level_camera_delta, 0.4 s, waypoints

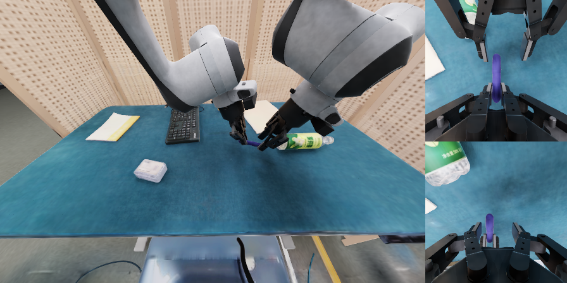R 163 293 319, -42 90 12, -29 -1 -96, 51. L 107 310 351, 41 91 -12, -32 1 -95, 13. Camera 371, -2 67 74, 100 2 0

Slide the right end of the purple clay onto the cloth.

R496510506500504498501 L495491493498500501487
